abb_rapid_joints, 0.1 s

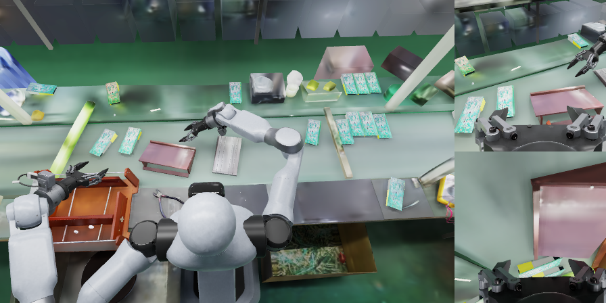R joints -150 -72 103 67 -89 25 33, 574 158 96, 0 79 -61, -93 22 29, 90. L joints 164 -51 -146 -119 -81 35 48, 302 448 327, 76 -31 -57, -38 -93 0, 90. Camera -157 -35 1247, 48 -3 -88, -5 -100 1
T_ROB_R: MoveAbsJ [-149.8,-71.6,102.7,66.7,-89.3,25.3,33.3], vmax, fine, tool0;
T_ROB_R: g_MoveTo 89.8;
T_ROB_L: MoveAbsJ [164.2,-51.4,-146.2,-119.4,-81.0,34.8,48.2], vmax, fine, tool0;
T_ROB_L: g_MoveTo 89.8;

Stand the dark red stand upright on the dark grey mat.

T_ROB_R: MoveAbsJ [-152.5,-72.4,105.4,63.4,-89.8,26.7,35.8], vmax, fine, tool0;
